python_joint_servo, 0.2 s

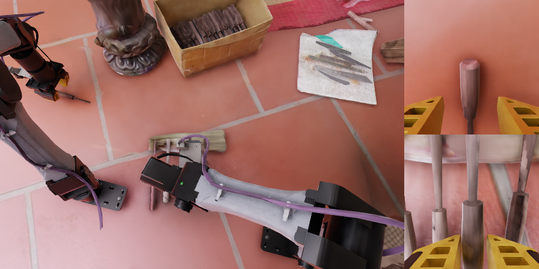R joints 80 105 66 -43 20 64, 113 35 53, 36 7 -93, 26 -97 2, 18. L joints 39 113 76 -53 -2 -50, 276 527 34, -2 3 -100, 100 -3 -2, 42. Camera -5 -6 709, 35 5 -94, 24 -97 3
right.servo_j([1.403, 1.834, 1.153, -0.748, 0.354, 1.113])
right.gripper.move(0.018)
left.servo_j([0.672, 1.980, 1.330, -0.916, -0.042, -0.867])
left.gripper.move(0.042)

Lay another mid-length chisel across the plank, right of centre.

right.servo_j([1.389, 1.853, 1.101, -0.683, 0.313, 1.105])
right.gripper.move(0.000)
left.servo_j([0.670, 2.002, 1.290, -0.871, 0.000, -0.877])
